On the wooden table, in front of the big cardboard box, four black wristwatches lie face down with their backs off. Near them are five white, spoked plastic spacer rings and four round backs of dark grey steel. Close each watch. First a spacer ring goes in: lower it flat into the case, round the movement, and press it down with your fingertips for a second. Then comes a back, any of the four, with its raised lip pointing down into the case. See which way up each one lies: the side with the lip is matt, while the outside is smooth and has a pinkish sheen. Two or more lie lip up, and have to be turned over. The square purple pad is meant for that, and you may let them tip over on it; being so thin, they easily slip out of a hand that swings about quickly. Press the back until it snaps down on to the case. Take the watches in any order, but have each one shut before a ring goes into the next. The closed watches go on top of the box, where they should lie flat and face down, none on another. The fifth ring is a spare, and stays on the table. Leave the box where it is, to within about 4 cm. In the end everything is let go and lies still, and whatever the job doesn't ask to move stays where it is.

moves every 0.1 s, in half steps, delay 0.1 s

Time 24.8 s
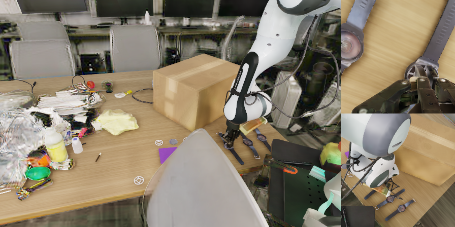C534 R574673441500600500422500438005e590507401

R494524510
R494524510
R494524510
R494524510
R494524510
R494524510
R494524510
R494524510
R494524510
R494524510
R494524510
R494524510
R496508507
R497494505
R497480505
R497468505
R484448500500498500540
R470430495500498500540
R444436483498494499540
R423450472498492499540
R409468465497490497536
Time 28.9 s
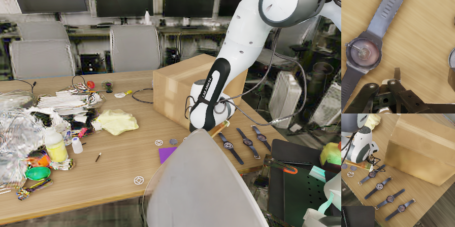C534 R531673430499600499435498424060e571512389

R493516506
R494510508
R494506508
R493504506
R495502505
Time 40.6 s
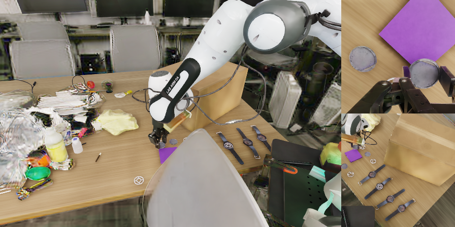C534 R492666433500600500441500420039e559522380

hold
hold
hold
hold
R502510500
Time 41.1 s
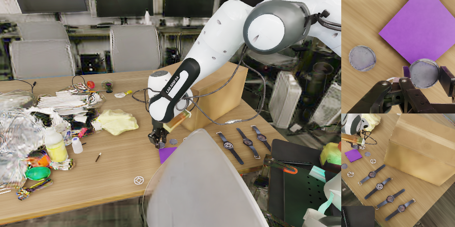C534 R492667433500600499441500419039e559523380

R502518500
R501522498500498500490
R500524498
R496524501
R494522501
R495522503
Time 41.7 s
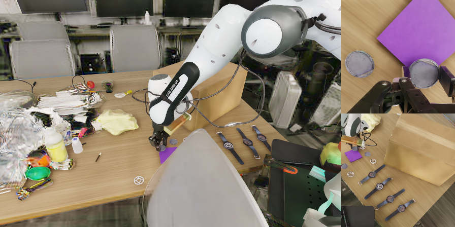C534 R493670432501600499441500419039e559525380

R495516503
R495510505
R495506505
R495502505
R495502503
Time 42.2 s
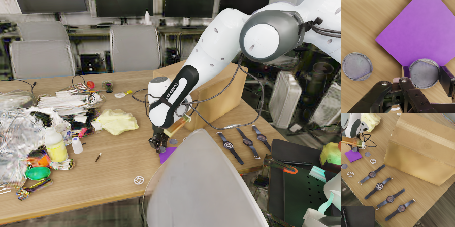C534 R493672432501600499442500419039e559527381

R497502503
R498502500
hold
hold
hold
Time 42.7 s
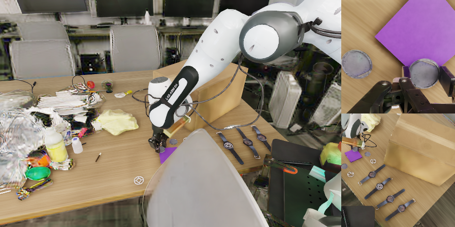C534 R492673432500600499442500419039e558527381

hold
hold
R502498500500500500520
R502498500500500500520
R502498500500500500520
R502498500500500500514
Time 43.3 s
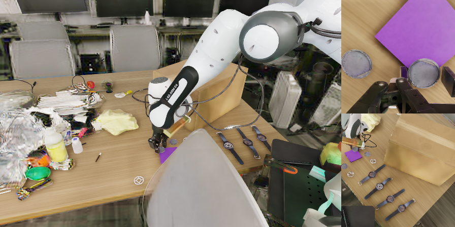C534 R492673432500600500442500419049e558527381

R500484500502500501506
R500472500503500503500
R500472500512500516500
R501474498521500528500
R505478495525500535500
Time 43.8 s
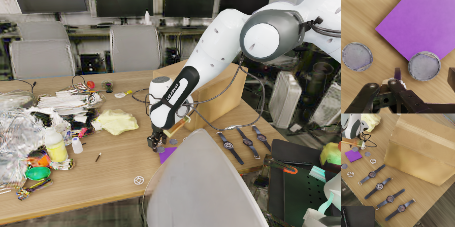C534 R490672434494600504442500419059e559526381

R512482489528500538500
R514484488528500538500
R514482490528500538500
R511486493526502539500
R508494500526502537500
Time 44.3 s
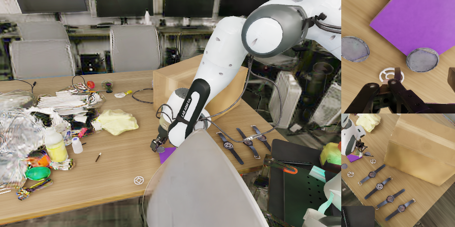C534 R489670434468592523442500418059e559525381

R509506502516502525500
R509518504509502512500
R505520505
R501518506
R498518509
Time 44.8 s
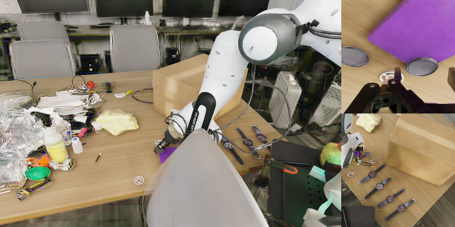C534 R490671432456584531442500419059e559530382

R496516509
R497512511
R497508511
R497506511
R497506511
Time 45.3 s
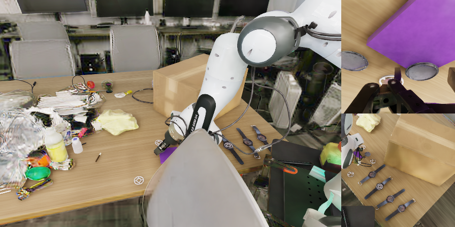C534 R490673432456584531442500419059e559531382

R496506509
R496506509
R498506507
R499504504
hold
hold
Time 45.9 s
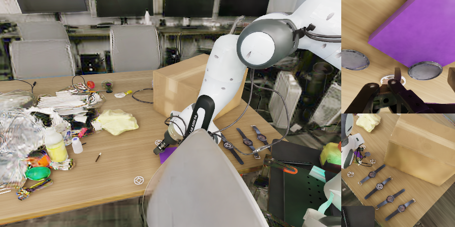C534 R490673434456584532442500419059e559532383

hold
hold
R501500498500500498460
R501500498500500498460
R501500498500500498460
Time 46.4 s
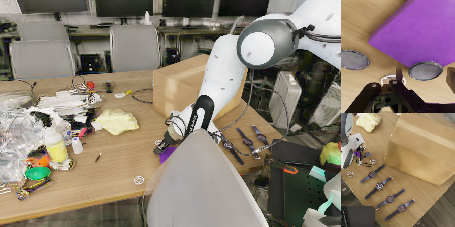C534 R490674434456584532442500419052e559533383

R501500498500500498460
R501498498500500498460
R501498498500500498460
R501472498500500498460
R503444495
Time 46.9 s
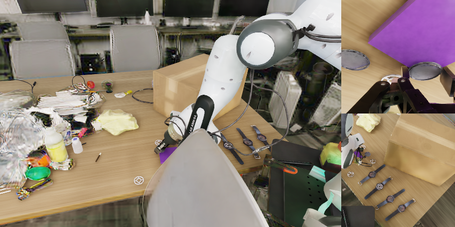C534 R490674434456584532441500419042e559532383

R505442495490512500490
R510450491480526501490
R514464488471536501490
R515474486467542502490
R518480487466544502490
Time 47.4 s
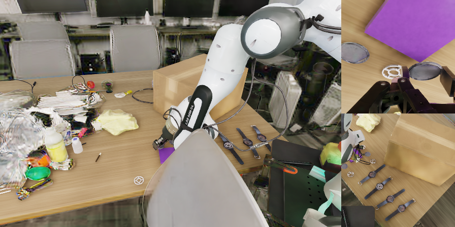C534 R489668434459586530433494426042e559526382

R518482489466546504490
R518484491468548504490
R517484492468548506490
R515484492468548506490
R511484493468548506490
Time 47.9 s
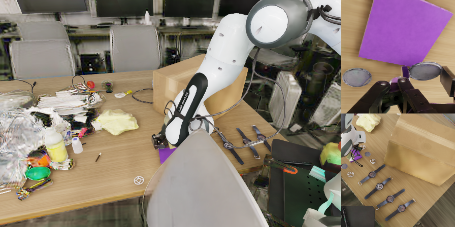C534 R491668432465591523417482447042e561522382

R512484497468548506490
R508484500468550506490
R509484502469550508490
R507486502469550508490
R509486502469548508490
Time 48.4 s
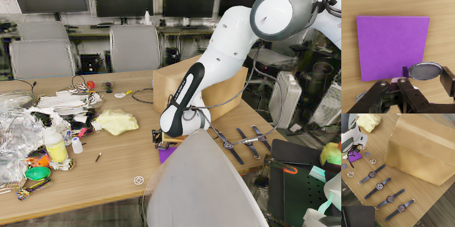C534 R492667429468594513406471481042e564519384

R509486504469548508490
R509486504469548510490
R507486504467548510490
R509486504467548510490
R510486506467548510490
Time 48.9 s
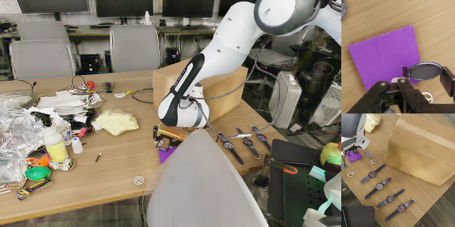C534 R493667428466594504407466513042e568518389

R510486506466548511490
R509488504466546511490
R510490506464546513490
R510492506464544513490
R512496507463544515490
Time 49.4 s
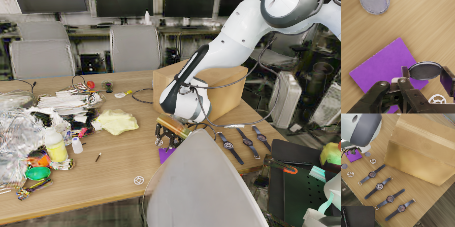C534 R493665426459591493417466543042e575518396

R516502506463542515490
R516504504461540516490
R517506504461538518490
R516506504459536518490
R516506504460534520490
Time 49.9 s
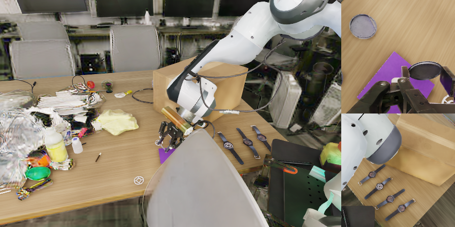C534 R494663425446582482433471569042e587521406

R514506507460530522490
R513506509461528524490
R513506509459528527490
R511508512459526527490
R511510512460524528490
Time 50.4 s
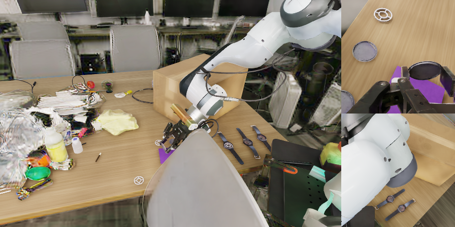C534 R495662423433568472447481583042e599527414

R511510512460522530490
R509514512460520530490
R509516512458520531490
R508528515470516522490
R508538515481512513490
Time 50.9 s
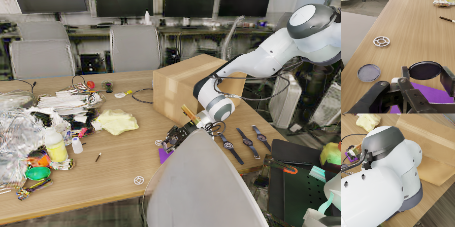C534 R496660422417542465459495591042e612539419

R505544513491508504490
R505542511494506499490
R507540511495504497490
R509542510497504495490
R513544509497502495490
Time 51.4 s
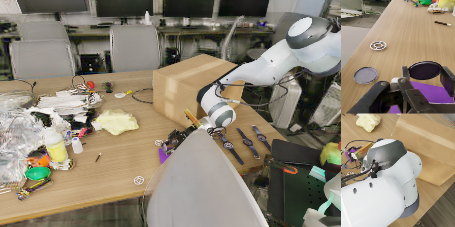C534 R495664422413534465463498593042e615547419

R512540507496502493490
R514538505498500492490
R516534504498500492490
R516532504498500492490
R517532504498500492490
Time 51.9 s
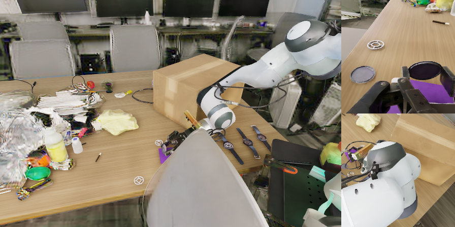C534 R494665423412533466464498593042e615550419

R517532504498500492490
R517528502498500492490
R510520500498498492490
R506510499499498494490
hold
